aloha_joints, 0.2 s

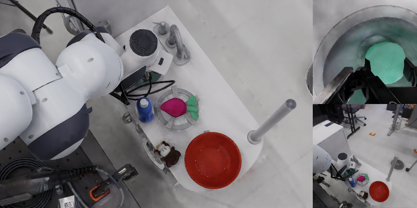R joints 4 99 13 -66 -8 168 19, 567 197 -22, 4 21 -98, 17 96 21, 50. Camera 373 -220 1232, 13 21 -97, 85 -53 0
[0.069, 1.727, 0.229, -1.158, -0.146, 2.938, 0.339, 0.58]

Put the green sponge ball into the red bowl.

[0.058, 1.632, 0.217, -1.290, -0.142, 2.975, 0.364, 0.12]
